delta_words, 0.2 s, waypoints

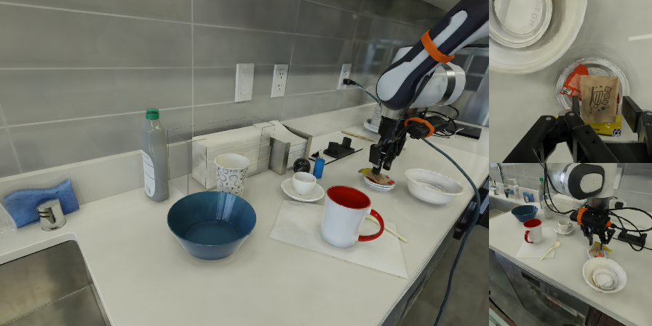R 448 332 719, 8 100 5, -84 10 -54, 51. Camera 393, 3 43 90, 100 -8 0

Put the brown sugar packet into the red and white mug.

R left 2 down 7 tipaway 0 open 1
